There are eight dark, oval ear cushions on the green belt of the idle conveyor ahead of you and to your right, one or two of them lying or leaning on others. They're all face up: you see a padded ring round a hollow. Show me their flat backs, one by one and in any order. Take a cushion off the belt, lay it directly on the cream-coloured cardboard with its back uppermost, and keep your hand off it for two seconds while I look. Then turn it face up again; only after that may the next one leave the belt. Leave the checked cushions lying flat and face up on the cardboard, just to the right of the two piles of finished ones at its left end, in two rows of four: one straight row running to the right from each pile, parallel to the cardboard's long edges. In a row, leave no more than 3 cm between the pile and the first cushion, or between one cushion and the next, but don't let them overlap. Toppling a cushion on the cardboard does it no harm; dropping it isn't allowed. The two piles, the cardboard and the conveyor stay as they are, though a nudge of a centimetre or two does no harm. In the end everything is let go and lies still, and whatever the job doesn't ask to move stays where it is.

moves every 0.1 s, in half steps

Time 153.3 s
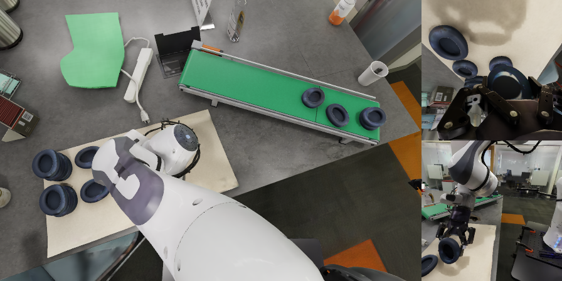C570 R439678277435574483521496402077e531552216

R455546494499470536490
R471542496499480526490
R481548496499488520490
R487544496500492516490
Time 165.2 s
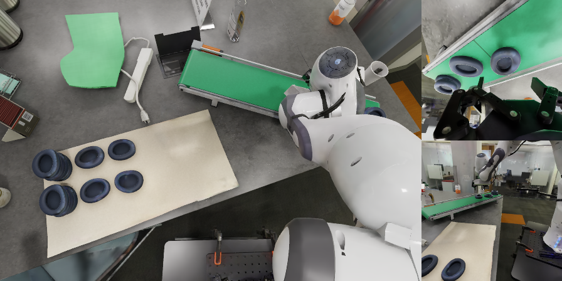C570 R614661352544584531440502580088e550560232

R502504512506500501500
R499506510
R499506510
R499506510
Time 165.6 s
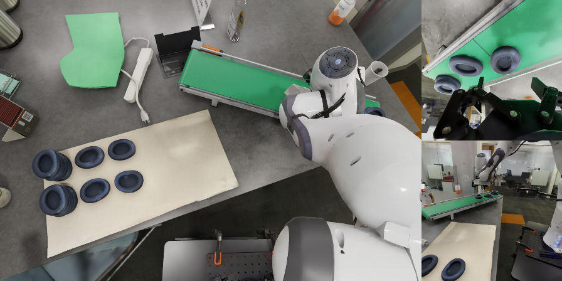C570 R614661353544584532440501580088e550560232

R499506508
R497506504
R496504503
R496500501
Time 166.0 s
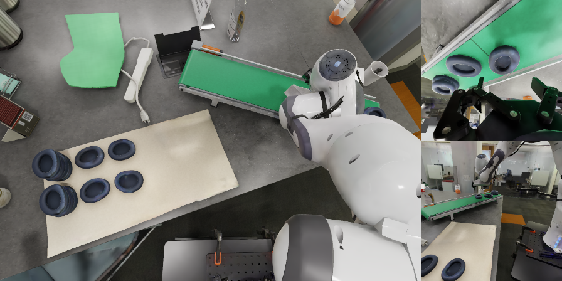C570 R614662354544583533439500580088e550560233

hold
hold
hold
R498518498503500496500
R500540500507500491500
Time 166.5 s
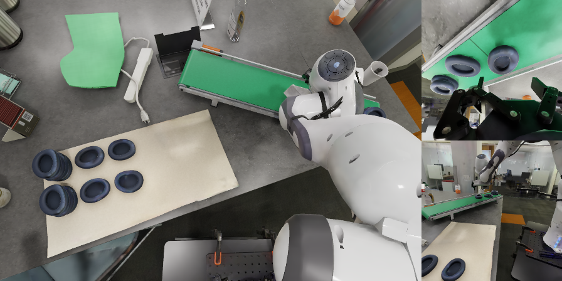C570 R614663354544583535439499579088e549561234

R500564498510500487500
R501580494512502482500
R506580499510502483500
R513572506510502483500
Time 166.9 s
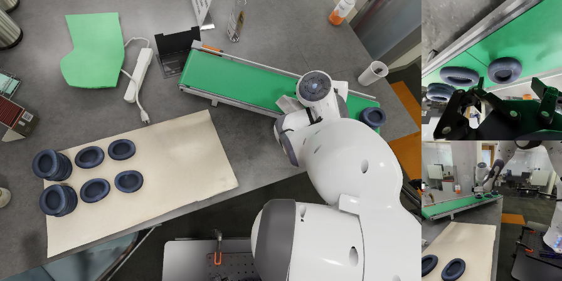C570 R614674354550578539439499580088e545567239

R513544510506500487500
R526524517505500489500
R533508524503500494500
R538498527503500494500
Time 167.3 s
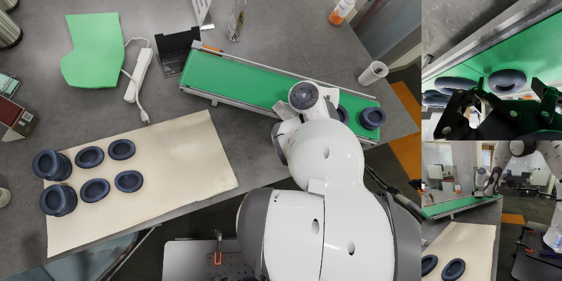C570 R616680355552575540440500580088e542573244

R531494524
R525500523
R519502522
R517504522
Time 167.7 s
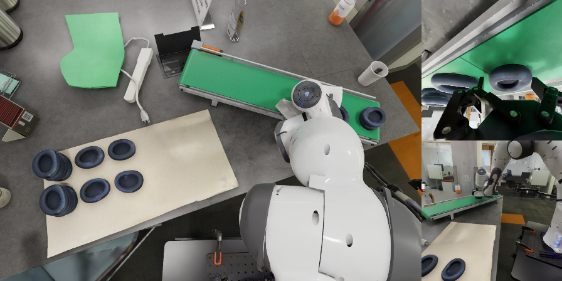C570 R619681357553575540440500580088e544575245

R519502522
R521502521
R521502521
R516500518
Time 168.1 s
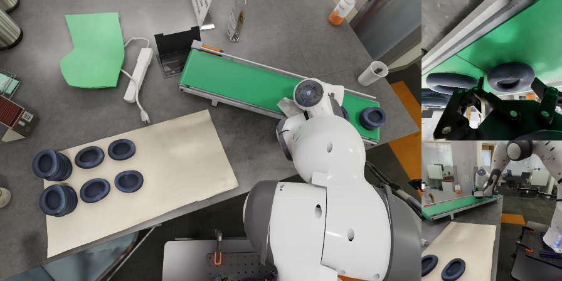C570 R622681359553574541440499580088e546576247

R512500515
R508498511
R505496507
R503496508
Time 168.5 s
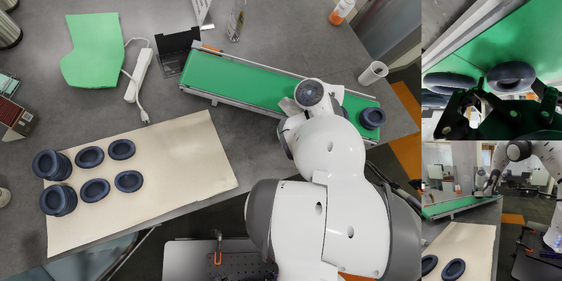C570 R622682360553574541440499580088e546577247

R503496506
R505496505
R504498503
hold
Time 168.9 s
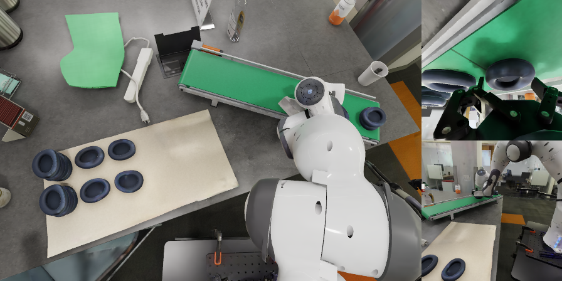C570 R623681361553574541439500579088e546577247

hold
hold
hold
hold
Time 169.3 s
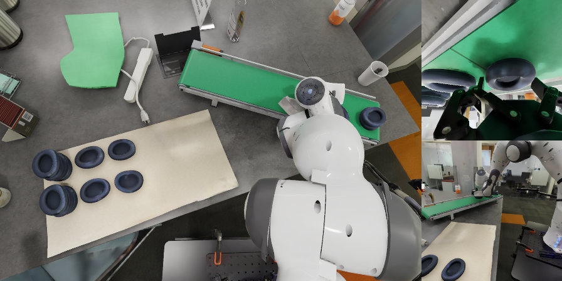C570 R623681361553574541439500579088e546578248

hold
R500500498500502500460
R500500498500502500460
R498500498500502500460
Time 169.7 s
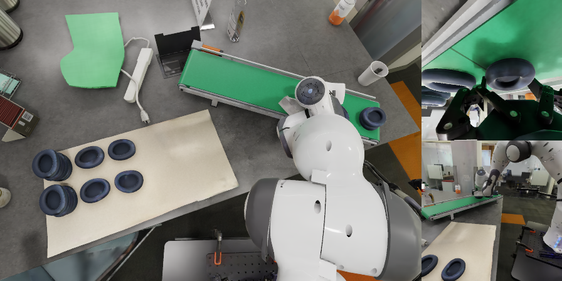C570 R623681361553574541439500580078e546578248

R497500496500502500460
R497502496500500500460
R497502496500500500460
R497502496500500500460
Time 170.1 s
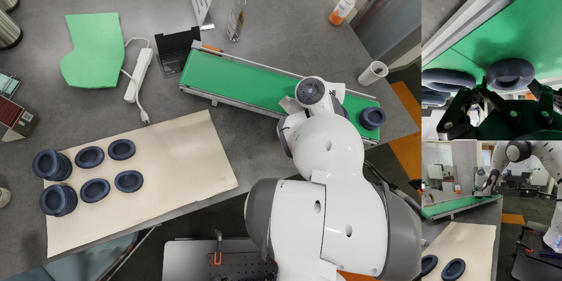C570 R623681361554574541439500580077e547577247

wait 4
R493476493495500507490
R489450489492500513490
R471418478481496525490
R456388470476490533490
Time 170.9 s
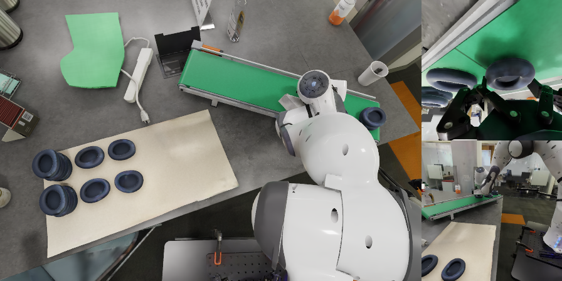C570 R620679359549579535440501580077e549573244

R442390459474480536490
R431406449476474533490
R437438450481476527490
R430466443481474525490
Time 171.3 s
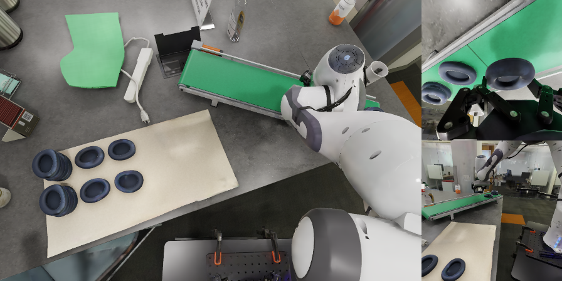C570 R611667354533590529433501574077e557562234

R427480439479472525490
R436482444481474521490
R438476442481474521490
R436472440479474521490
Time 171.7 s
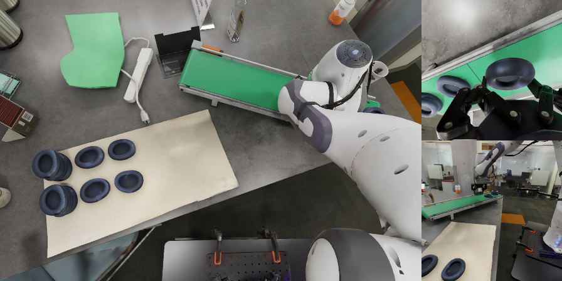C570 R600668347520596521425501566077e558558229

R444472445482476518490
R440470445480476519490
R438470442478474519490
R447472449480476517490
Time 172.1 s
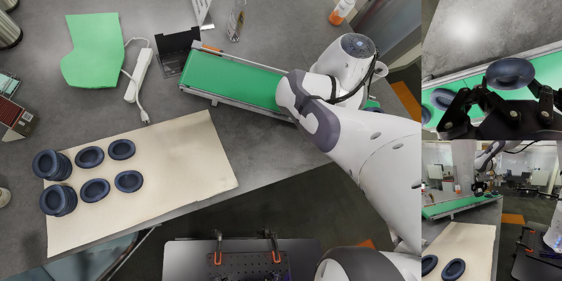C570 R589667339508599510417501556077e558555226

R445474449480476517490
R443476447478474517490
R452478454482478515490
R450478454479476513490
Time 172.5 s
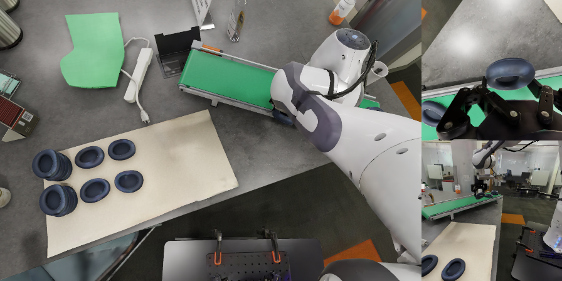C570 R578667331500600498411501546077e557554224

R445480453478476513490
R453480462479478513490
R449484462477478511490
R447488463475476511490
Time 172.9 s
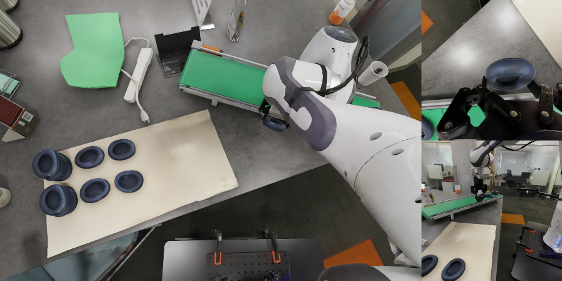C570 R568667322495598483406501535077e556554224

R454490470479478509490
R450498472477478509490
R446504471475476509490
R452506476477480507490
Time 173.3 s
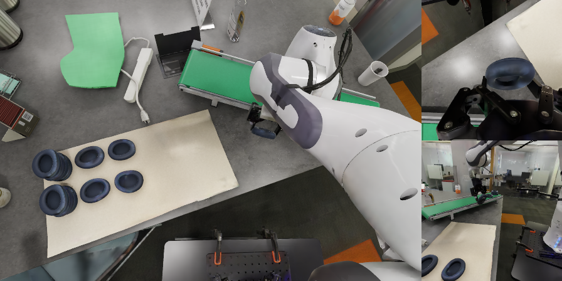C570 R558668314493595469403501523077e554555226

R448510477477478507490
R446510473474476505490
R455508478476478505490
R453508478474478503490
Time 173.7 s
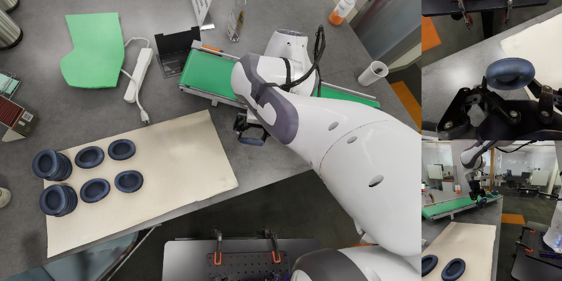C570 R548670307494589455401499512077e552557229

R452510476474476501490
R459508481476478499490
R457510479475476497490
R457512477473474495490
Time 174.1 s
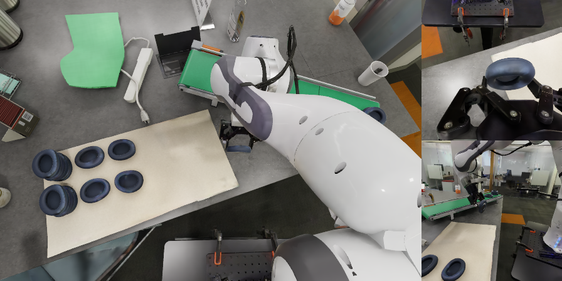C570 R537673299498581441400498501077e548561234

R465510482477476495490
R463512483475474493490
R459512481475474493490
R466512486477476493490
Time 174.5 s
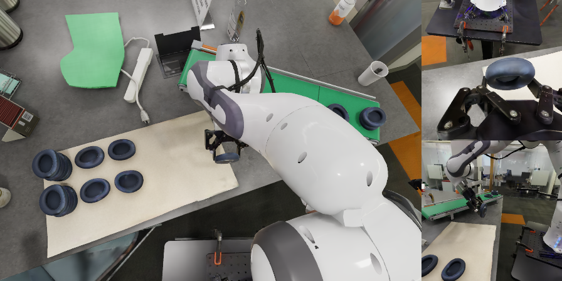C570 R527675291506571430401498489077e544567239

R460514485477474491490
R457516483474474489490
R464514489479476491490
R462526491476476489490
